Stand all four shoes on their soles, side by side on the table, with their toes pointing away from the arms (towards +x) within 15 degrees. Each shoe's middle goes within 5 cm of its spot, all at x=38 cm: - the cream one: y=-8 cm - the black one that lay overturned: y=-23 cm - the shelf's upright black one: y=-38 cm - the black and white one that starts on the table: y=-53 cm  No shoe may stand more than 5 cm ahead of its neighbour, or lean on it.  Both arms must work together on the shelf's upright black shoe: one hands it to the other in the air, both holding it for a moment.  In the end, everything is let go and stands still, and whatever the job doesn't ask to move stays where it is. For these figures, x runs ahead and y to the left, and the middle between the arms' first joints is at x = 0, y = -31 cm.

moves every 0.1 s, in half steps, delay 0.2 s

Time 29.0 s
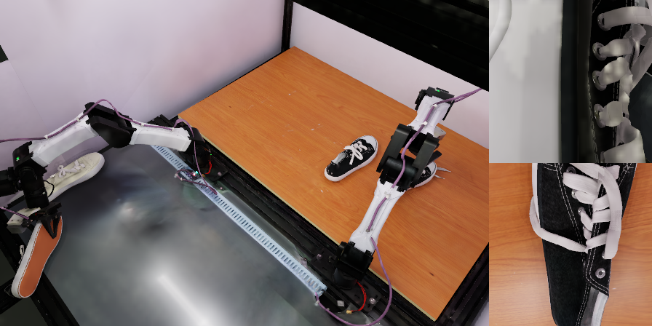C549 R629730446509600504557499418088 L353752391512581443403521510038

R493508491 L506500487
R498506495 L506500487
R501504498 L506500485
R504498500 L506500487
R504498502 L506500487
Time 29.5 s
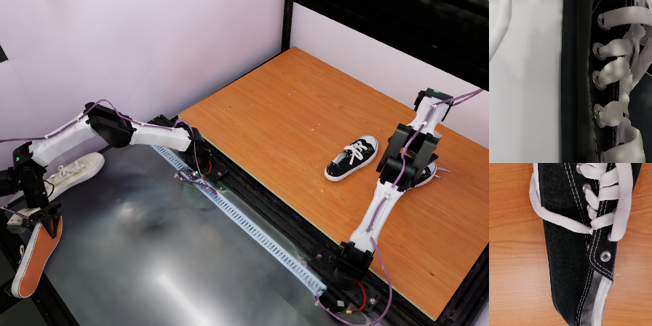C549 R626732444504600502558499418088 L353752391512581443403521510038

R504498502 L506500487
R504498502 L506500485
R504498502 L506500485
R504498502 L506500487
R504498502 L506500487
R504498502 L506500487
L506500485
R500514496500502500500 L506500485
R496530489 L506500487
R491562481500504500500 L506500487
R491576481503506497500 L506500487
R499574493508506492500 L506500487
R509566508513506490500 L506500487
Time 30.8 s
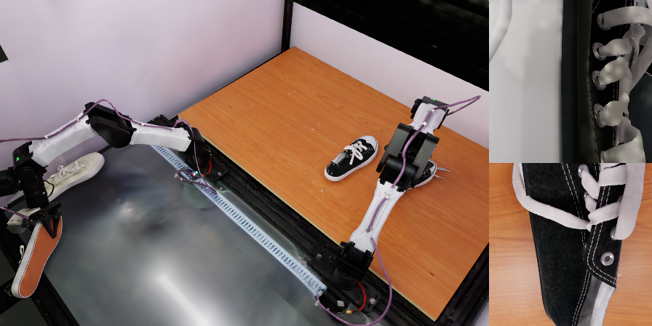C549 R623743439500600496558497418088 L353752391512581443403521510038

R519554521516506489500 L506500487
R521550522513506490500 L506500487
R519542521510504491500 L506500485
R514542517508504492500 L506500487
R510538511504504495500 L506500487
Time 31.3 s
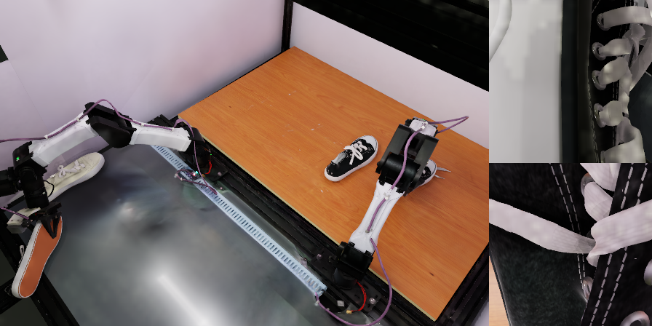C549 R622755438502600499557498418088 L353752391512581443403521510038

R508534506 L506500485
R508524506 L506500485
R507518503 L506500487
R504516500 L506500487
R503516497 L506500487
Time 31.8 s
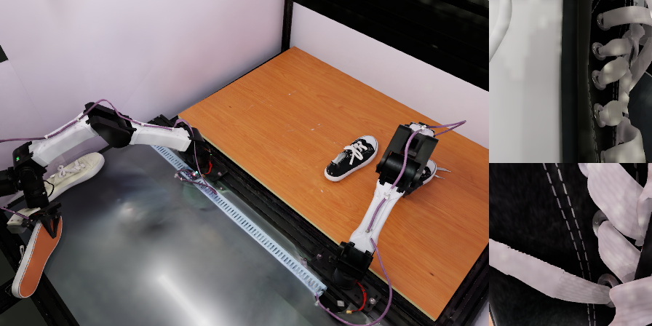C549 R624759440505600502557499418088 L353752391512581443403521510038

R503516497497504501460 L506500487
R502514496497504501460 L506500487
R501508498497504501460 L506500487
R498508499499502502460 L506500487
R498508499499502502460 L506500485
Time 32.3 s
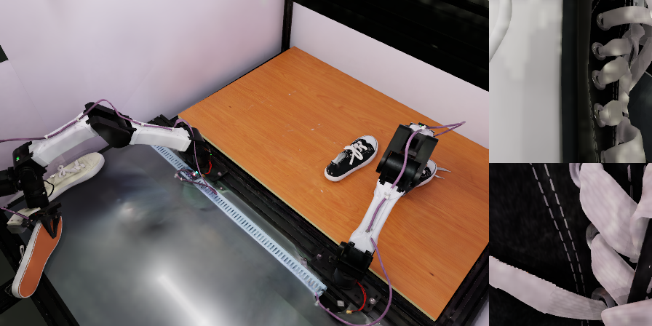C549 R624759440506600502557498418070 L353752391512581443403521510038

R498508499499502502460 L506500485
R498508499 L506500485
R498508499 L506500487
R498508499 L506500485
R497508501 L506500487
R497508501 L506500487
R498508499 L506500487
R498508499 L506500485
R498508499 L506500485
R498494499 L505486485
R498478499 L504472486
R498444499 L505438489
R497410501502498501490 L505406493
R483398488506484496490 L513384530503504497490
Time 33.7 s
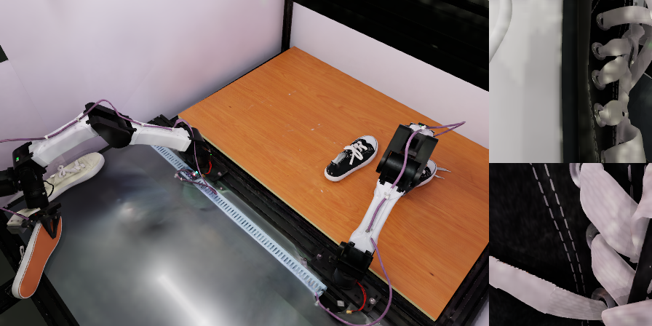C549 R624759440505600502557498418070 L354751389512582444402520509038

R473394482514470489490 L525376568508510491490
R461432470517458486490 L557390619521516483490
R451474463517450486490 L578376652525522483490
R466518479511458490490 L587364675524526491490
R490538502510470491490 L592362680524528495490
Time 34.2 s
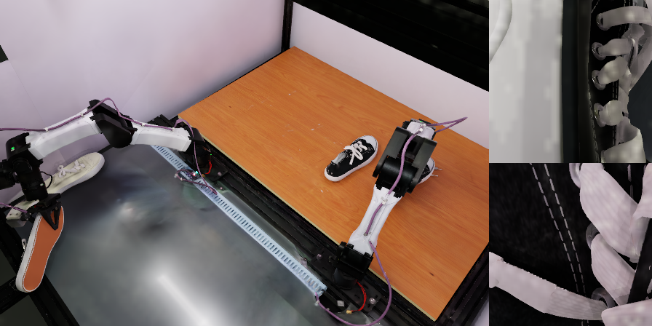C549 R617751432505600501567498425070 L360741398518586452405528514038

R512528527512482492490 L597382673522528499490
R519522537511488494490 L602408666523528497490
R517516531508492497490 L611430666526530496490
R512510523507494499490 L616438664525530498490
R510506522507494499490 L620440666525534502490
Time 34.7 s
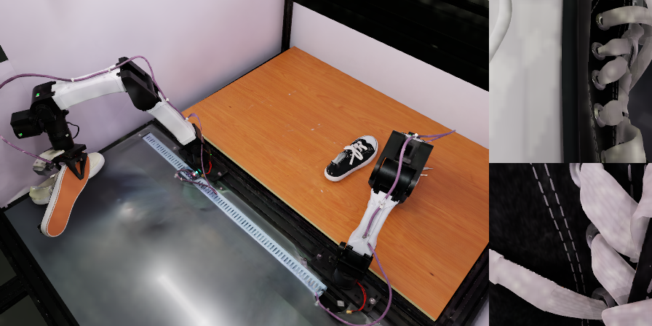C549 R614759429504600501574497433070 L378722430512592463410526535038

R510506522507494499490 L623442663526536505490
R510502522505494498519 L630450657529540508490
R510500522505494498519 L635460652531542509490
R510488522505494498518 L643470647535546509490
R509474519505494498500 L647476644538550508490
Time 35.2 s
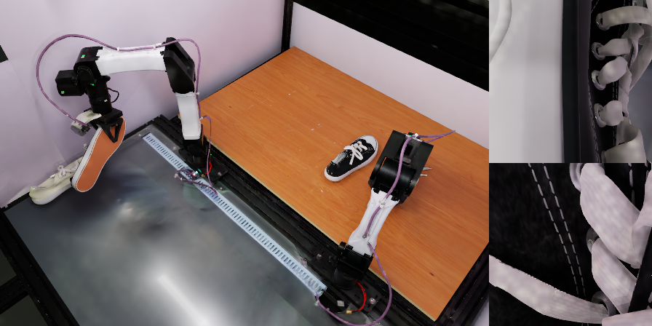C549 R615760430505600501574497433087 L400713461498597477422513561038

R507436518505494498500 L653482634544556508490
R507400518507494499500 L660486628548560505490
R499368522509482500500 L665490613553566499490
R489348519512472498500 L665492602553572493490
R471350527516444498500 L658492582551576483490
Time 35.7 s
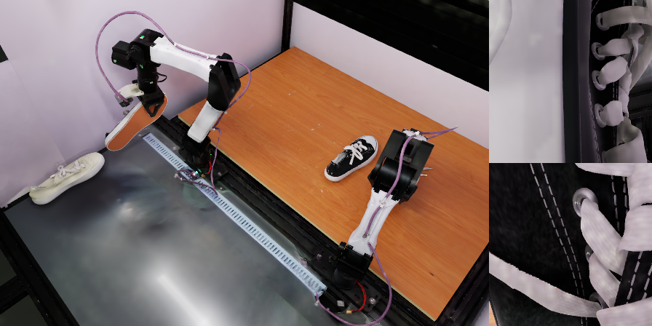C549 R616755431505600502575497434088 L426710484485599503451490587038

R454362535520422498500 L654492571547580477490
R440380544523402497500 L645490558541584472490
R435392550524390495500 L642490551536588468490
R432394556529384493500 L636488539532590466490
R433394558533382490500 L634486534530594467490
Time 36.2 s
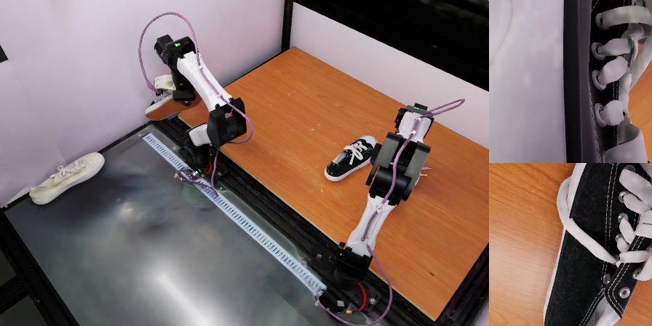C549 R611734440504599513595500468088 L457710497505593537507463593038

R429394558536382487500 L630486528530598467490
R426394560539382486500 L632482522530602465490
R424396561541382485500 L630482511529602463490
R422398560544382484500 L631482505526604461490
R420404559544382484500 L633482495525606458490
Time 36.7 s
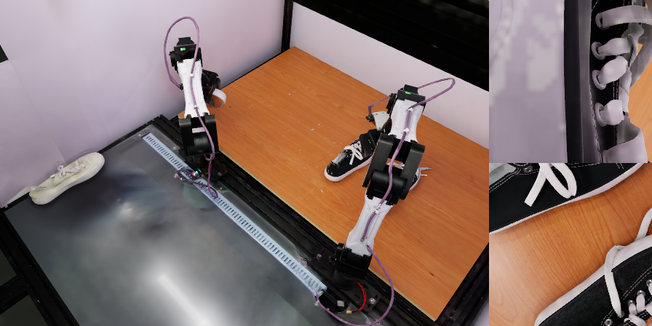C549 R600722451495596527594495534088 L478711499541586532549450571038

R416410557544382484500 L635482486524606456490
R414418558545382482500 L634480478525606452490
R411432559545382482500 L634478469524606449490
R410448557542386483500 L633476460524604445490
R413456556542388483500 L631476450524604441490
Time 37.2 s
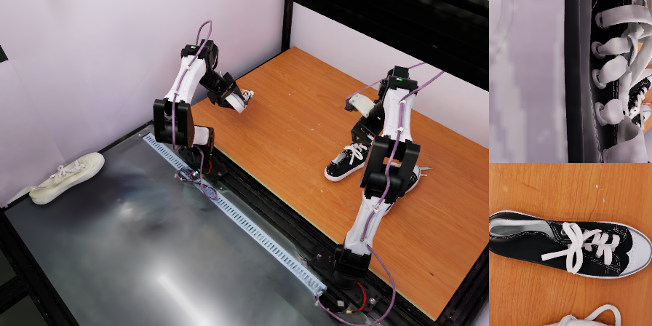C549 R587709462482589541552473581088 L499715494565576501573437528038

R425460546538406488500 L629478438523604436490
R437460536534422491500 L628474431523602432490
R456464522528448497500 L622472424522598429490
R468466512520466500500 L618472420519596426490
R477466508515478505500 L596468429514578432490
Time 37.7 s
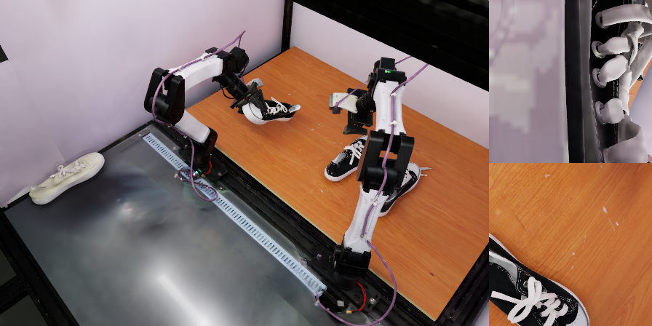C549 R576707471468585542504457590088 L519719484568563463560423479038

R482468507513486506500 L577464438507564438490
R482468507511488505500 L551458457503542449490
R484470506511490505500 L533456469498528460490
R487474505508492506500 L522456475494520469490
R488486502505494504500 L517458475490516474490
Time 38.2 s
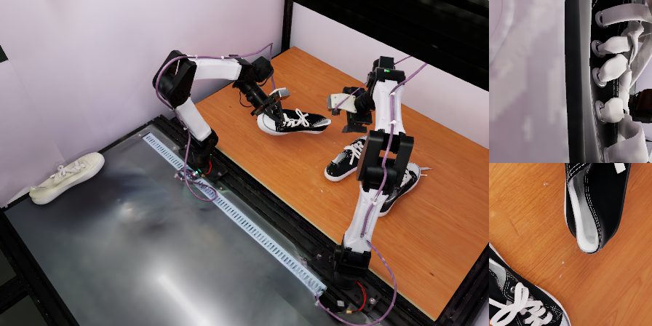C549 R575706471466584543498454589088 L529721476565554446534417457038

R492492499 L515460476489514476490
R496498498 L515460476488514477490
L512464477489512480490
L509468480490512483490
L508472486490508487490
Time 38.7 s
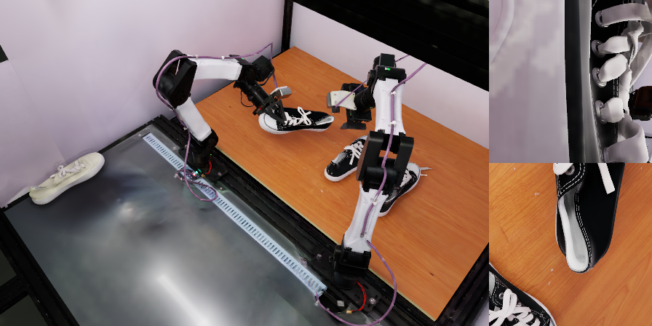C549 R573703472463582544496451587088 L531720476566551445528415455038

L506478492491504490490
L504482495494502493490
L503486499
L502492501
L502494501
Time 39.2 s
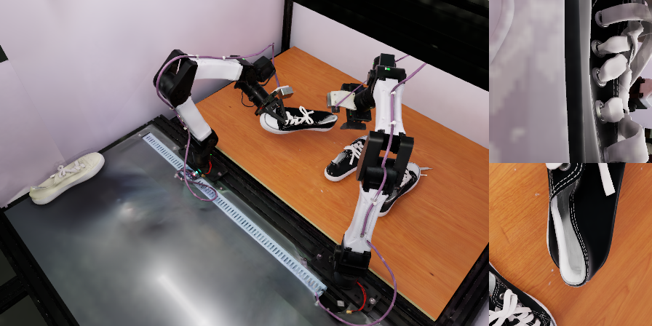C549 R573703472463582544496451587088 L531717474567544440521412458037

L501496503
L501496503
L501496503
hold
hold
hold
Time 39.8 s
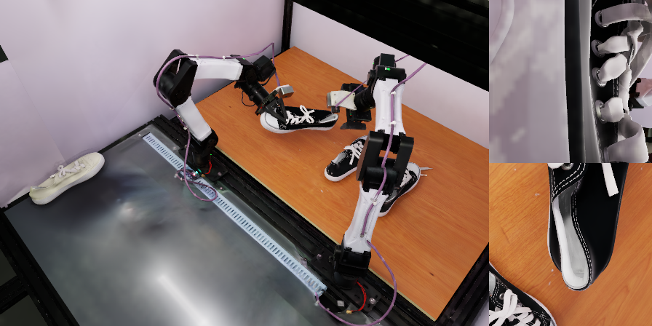C549 R573703472463582544496451587088 L532716474567543440519411458037

hold
R491510511499496506500
R480522522500490511500
R459546539500482520500
R440566552500476526500
R435574555501478522500
R436574553504484517500
R445562541506490511500
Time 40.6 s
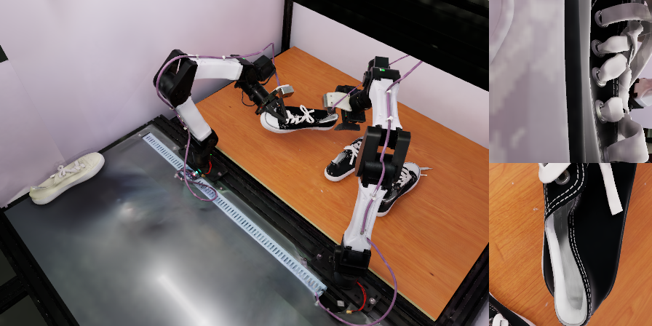C549 R568710476455580540494453588088 L532716474567543440520411458037

R453558534505496509500
R464556528501500507500
R470554524499502508500
R479548517497502507500
R486542511498504506500
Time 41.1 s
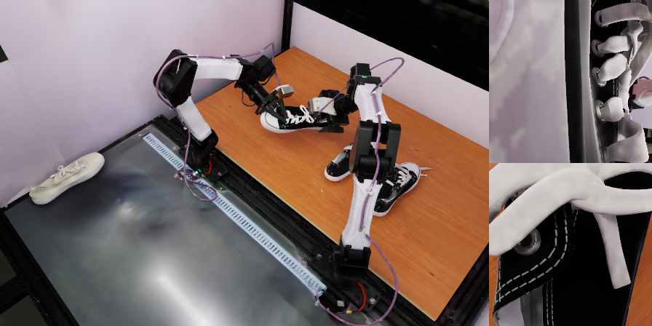C549 R559719484449577539490450586088 L532716474567543440520411458037

R491532505498502506500
R493528501496502505500
R494524498496502505500
R495524496494502504500
R495524496494502504460
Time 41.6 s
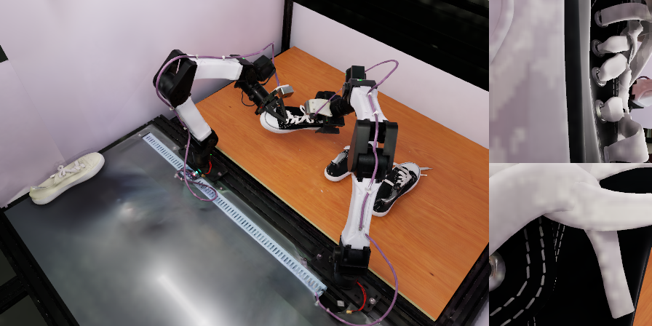C549 R557722486449576540491448585088 L532716473567543440520411459037

R496526494493502506460
R494520498495502507460
R494498513504502506460 L503492497493500497490
R496494514506502507460 L503490497491500496490
R496494514507502505460 L503490497491500496490
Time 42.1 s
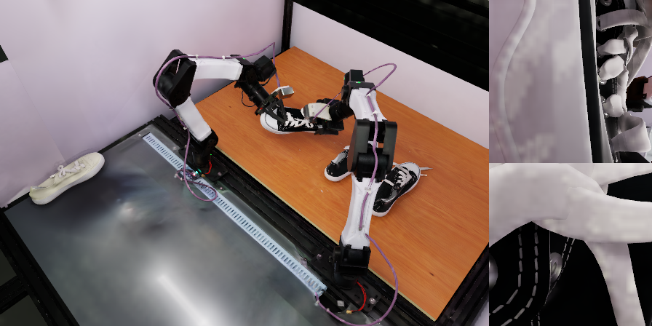C549 R557726484449578536490453588066 L531717474566548441521414454037

R496494514507502505490 L503490497491500496490
R497492512505502504490 L504490495492502494490
R498490510505500504490 L502490494493502495490
R498490510 L503490493493502495490
R498490510 L503490493493502495490
